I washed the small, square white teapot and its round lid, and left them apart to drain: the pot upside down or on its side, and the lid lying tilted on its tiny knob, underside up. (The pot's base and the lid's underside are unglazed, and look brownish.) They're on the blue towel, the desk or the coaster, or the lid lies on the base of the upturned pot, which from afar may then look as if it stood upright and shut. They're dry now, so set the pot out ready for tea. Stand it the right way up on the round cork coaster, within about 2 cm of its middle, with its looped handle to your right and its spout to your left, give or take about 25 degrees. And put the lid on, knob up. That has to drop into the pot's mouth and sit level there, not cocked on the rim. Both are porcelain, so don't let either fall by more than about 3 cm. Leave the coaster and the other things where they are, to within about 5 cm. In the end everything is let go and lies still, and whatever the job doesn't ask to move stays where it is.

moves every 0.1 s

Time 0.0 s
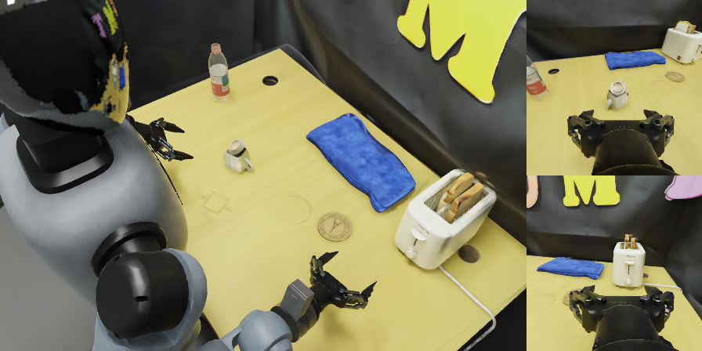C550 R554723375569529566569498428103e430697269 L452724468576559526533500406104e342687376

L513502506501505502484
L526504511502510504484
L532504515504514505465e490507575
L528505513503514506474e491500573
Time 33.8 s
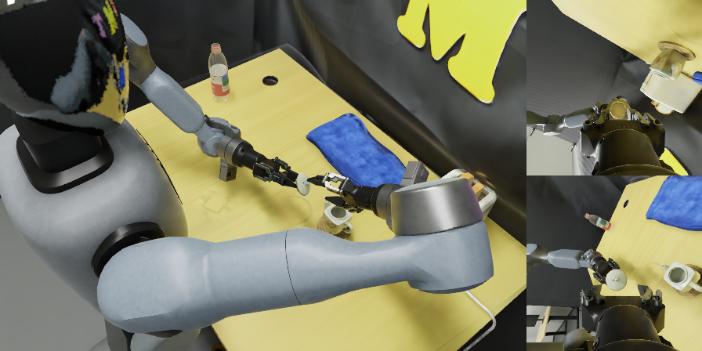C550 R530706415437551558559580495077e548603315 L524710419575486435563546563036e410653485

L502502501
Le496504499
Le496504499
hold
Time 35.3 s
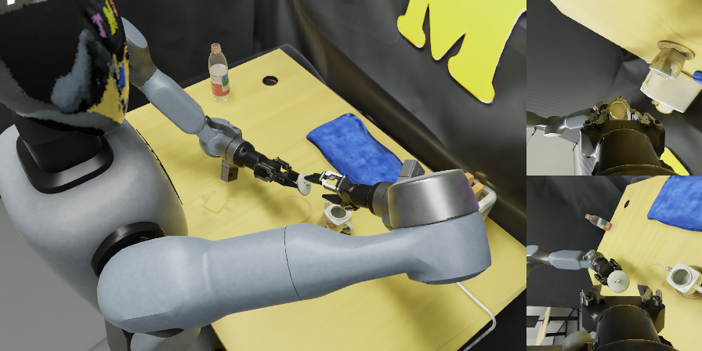C550 R528707417436550558559580495077e548602317 L524710420574485435564545562036e409654484

R490507508500500501500
R492506507
R496505504e499498510
R497504503e498496510
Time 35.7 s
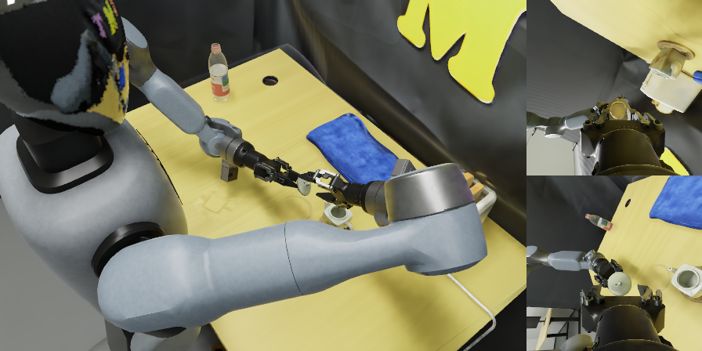C550 R525708420436550559558581495077e548603320 L524710420574485435564545562036e409654484

R496504502
R495505503
R495506504
R495506504
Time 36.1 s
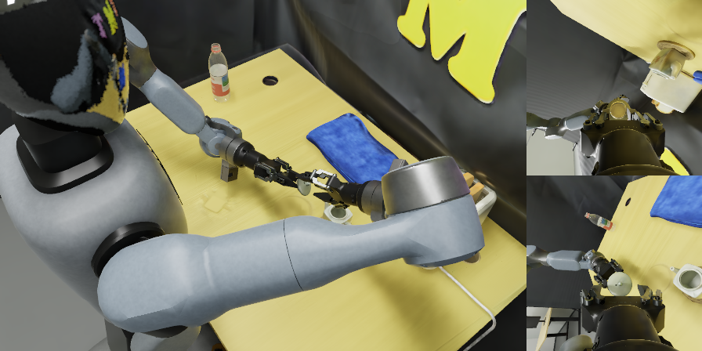C550 R523710421436550559558581495077e548603322 L524710420574485435564545562036e409654484

R497503503500500499460
R499502501500500499460
R500502500499500500460
R499501500500500500460
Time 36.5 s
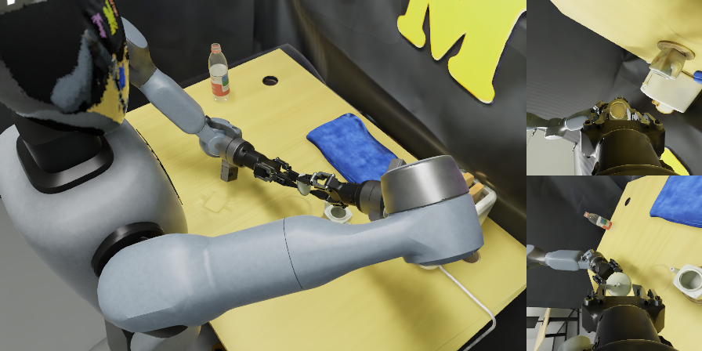C550 R523710421436550558559581495055e548603323 L524710420574485435564545562036e409654484

R499500501500500500460
R499500501500500500460
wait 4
L500500500500500500514
L500500500500500500513
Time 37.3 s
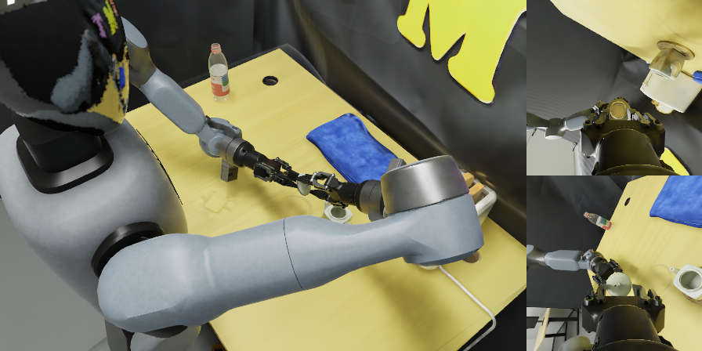C550 R523710422436550559559581495055e548603323 L524710420574485435564545563040e409654484

L500500500500500500512
R502501499
R502501498
R501501499
